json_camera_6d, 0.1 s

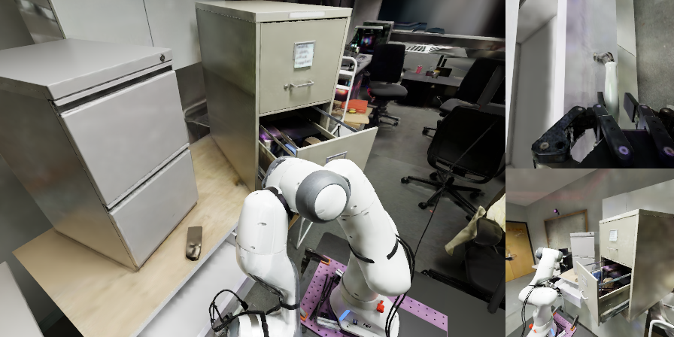R -68 524 843, -23 10 97, 60 79 6, 33. Camera 839, 0 -80 -60
{"arm": {"position": [-0.068, 0.524, 0.843], "rotation": [0.762, -0.599, 0.246, 0.604, 0.794, 0.061], "gripper": 0.033}}

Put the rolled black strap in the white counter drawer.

{"arm": {"position": [-0.066, 0.518, 0.842], "rotation": [0.751, -0.617, 0.237, 0.620, 0.781, 0.069], "gripper": 0.033}}
